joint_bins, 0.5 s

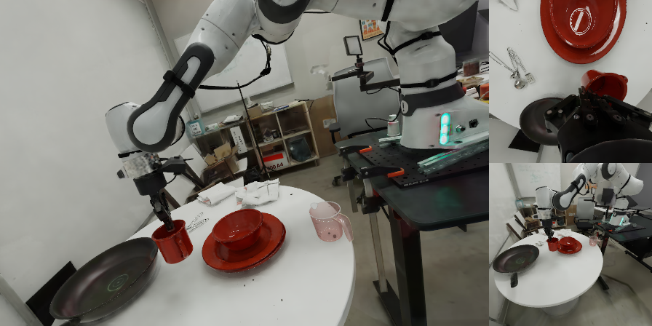R joints 2 60 10 -68 -7 128 -13, 749 128 158, 0 7 -100, -41 91 6, 5. Camera 381 672 455, 18 -94 -30, -95 -9 -31

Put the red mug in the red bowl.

112 96 129 69 129 154 118 0
